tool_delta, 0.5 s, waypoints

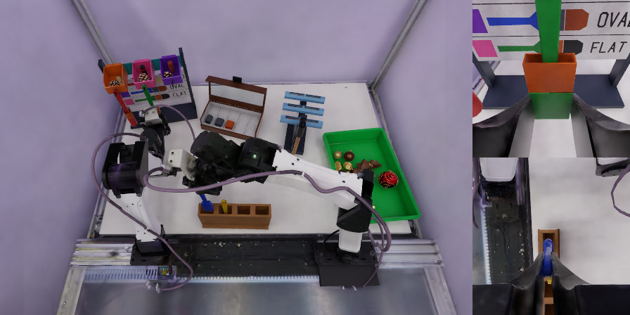R -122 684 281, -71 71 2, 2 0 100, 7. L -330 842 650, -18 -3 98, 98 0 18, 39. Camera 973, -2 88 48, 100 3 0

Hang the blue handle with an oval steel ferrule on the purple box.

R498523491502503508493 L500500500500500500516
